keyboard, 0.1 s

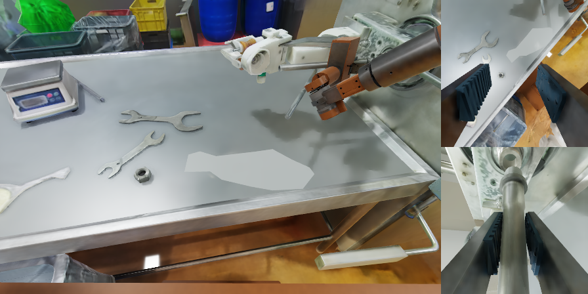R 409 300 643, 67 17 73, 4 96 -26, 19. L -166 5 325, 28 90 32, 75 0 -66, 46. Base. Camera 567, 0 73 68, 100 0 0

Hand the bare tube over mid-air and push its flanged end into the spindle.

R> d1 w1 x19
